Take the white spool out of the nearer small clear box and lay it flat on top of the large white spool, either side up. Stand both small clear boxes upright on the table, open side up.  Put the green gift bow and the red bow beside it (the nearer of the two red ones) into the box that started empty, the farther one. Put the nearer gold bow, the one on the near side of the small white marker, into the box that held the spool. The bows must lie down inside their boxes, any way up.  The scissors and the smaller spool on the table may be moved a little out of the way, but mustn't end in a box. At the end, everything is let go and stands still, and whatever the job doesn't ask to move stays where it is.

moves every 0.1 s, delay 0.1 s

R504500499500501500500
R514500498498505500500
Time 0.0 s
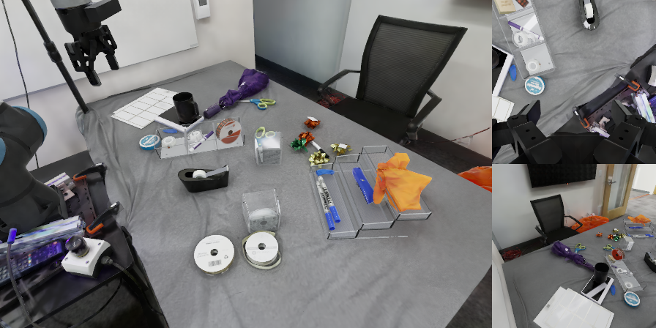C542 R407566408500600502488502401085

R531501495496511500500
R552503491494517499500
R574507486491525498500
R594513482489531497500
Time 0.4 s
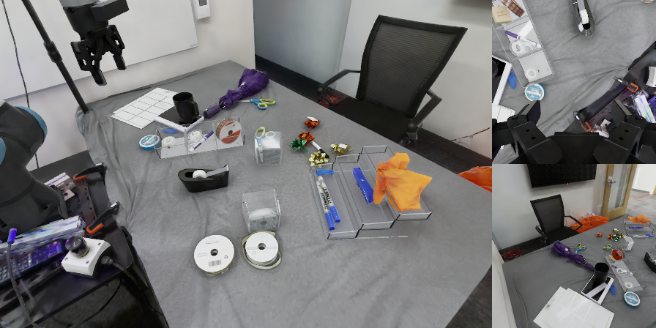C542 R418567406501600497475498403085

R612521477487537496500
R627532473485542494500
R601528478488533495500
R607538475487536494500
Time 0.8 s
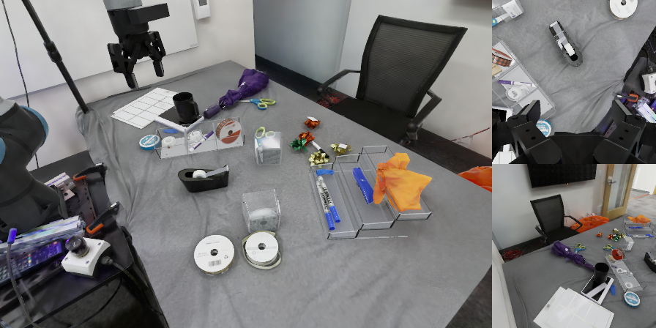C542 R442571401502599487450490414085

R612548472487538492500
R589541477490530493500
R598553472488534491500
R602564469487536490500
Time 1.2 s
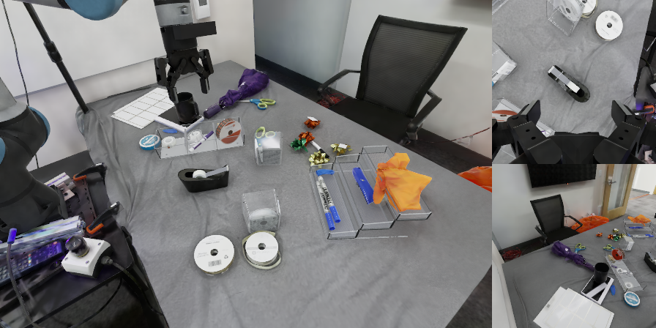C542 R469582395503597475425486435085

R581554474490529492500
R586565471489531490500
R585573469488532489500
R585581466488533487500
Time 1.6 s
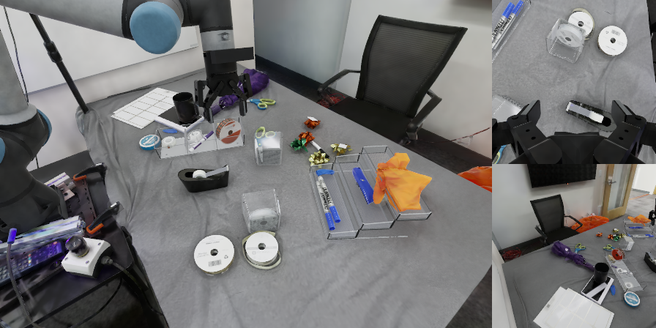C542 R487595389503594467411487455085

R581585465487533486500
R570582467489530487500
R555572472490525489500
R539555479493519492500
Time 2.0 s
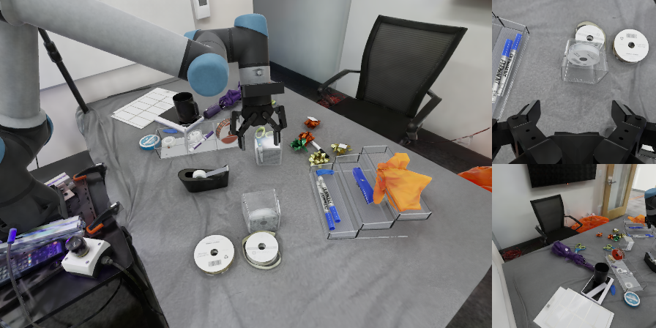C542 R506614381503590457402495481085

R524537486495512495500
R513523491497507497500
R506513495499503499500
R503507497
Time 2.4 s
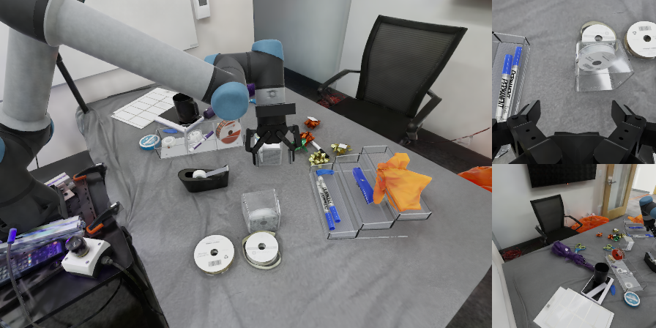C542 R512622378503588453400498491085

R501505498
R500503498
R500503499
R500502499
